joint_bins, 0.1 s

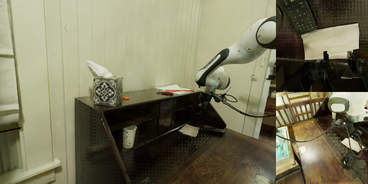R joints -28 33 -9 -100 20 142 -53, 578 -407 135, 19 -1 -98, -7 100 -2, 38. Camera 204 600 467, 68 -71 -20, -71 -70 6

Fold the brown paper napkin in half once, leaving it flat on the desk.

126 132 129 134 128 127 126 110
